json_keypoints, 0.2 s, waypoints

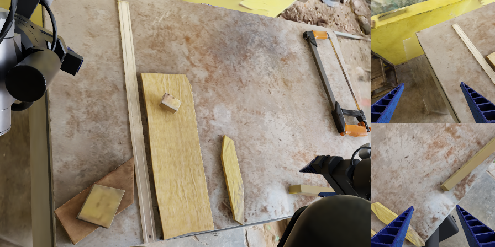R 341 -381 110, 24 -9 -97, -53 -85 -5, 78. L 408 303 157, 71 -6 -71, -8 -100 -1, 103. Camera 70 238 706, 42 -36 -83, 16 -88 46
{"right": {"points": [311.8, -370.0, 226.2, 366.6, -339.4, 112.8, 314.9, -422.3, 107.7]}, "left": {"points": [323.3, 309.7, 241.7, 402.7, 241.8, 156.5, 413.0, 364.3, 157.2]}}

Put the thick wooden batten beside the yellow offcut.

{"right": {"points": [326.1, -414.3, 231.5, 385.7, -395.0, 116.9, 310.6, -465.8, 112.4]}, "left": {"points": [323.2, 309.7, 241.5, 402.6, 241.7, 156.3, 413.0, 364.4, 157.0]}}
